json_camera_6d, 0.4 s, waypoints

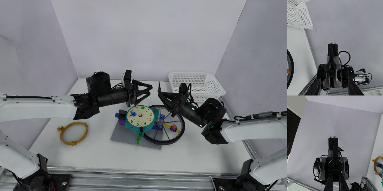R 72 -2 552, -83 -52 18, -15 53 84, 9. L 17 -19 545, 94 -17 28, 15 -52 -84, 35. Camera 666, 2 -75 -66
{"right": {"position": [0.072, -0.002, 0.552], "rotation": [0.530, -0.670, 0.520, -0.153, 0.527, 0.836], "gripper": 0.009}, "left": {"position": [0.017, -0.019, 0.545], "rotation": [-0.293, -0.834, 0.467, 0.153, -0.523, -0.838], "gripper": 0.035}}

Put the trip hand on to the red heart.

{"right": {"position": [0.072, -0.003, 0.549], "rotation": [0.531, -0.670, 0.518, -0.155, 0.525, 0.837], "gripper": 0.000}, "left": {"position": [0.017, -0.018, 0.547], "rotation": [-0.294, -0.834, 0.466, 0.162, -0.524, -0.836], "gripper": 0.035}}
